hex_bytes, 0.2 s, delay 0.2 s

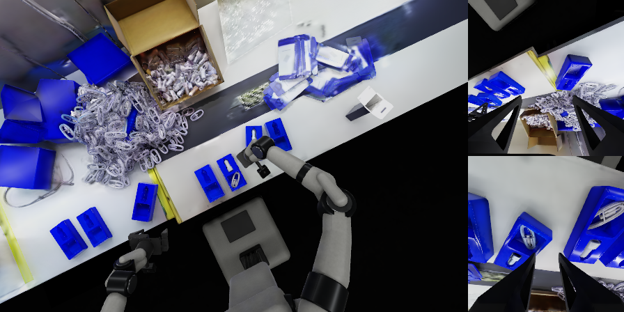R 64 1004 109, -5 100 7, -79 0 -62, 39. L -307 904 -199, -1 93 38, -100 0 -2, 89. Camera 1079, 0 99 11, 100 0 0

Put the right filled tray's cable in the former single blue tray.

7F57497E87FC8397A18E2800800800800800800000
